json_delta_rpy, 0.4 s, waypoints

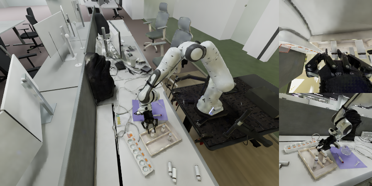R 538 96 61, 1 78 -62, -100 0 -1, 46. Camera 746 550 931, -18 -71 -68, -97 25 -1

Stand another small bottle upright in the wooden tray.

{"arm": {"position": {"x": -21.2, "y": 29.2, "z": 77.3}, "rotation": {"roll": -6.7, "pitch": 2.2, "yaw": -1.6}}}
